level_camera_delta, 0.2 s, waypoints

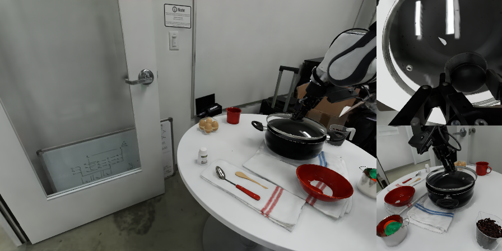R 492 323 739, -12 96 25, -91 0 -42, 45. Camera 500, 1 46 89, 100 -1 0

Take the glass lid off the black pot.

R505482492498500499459
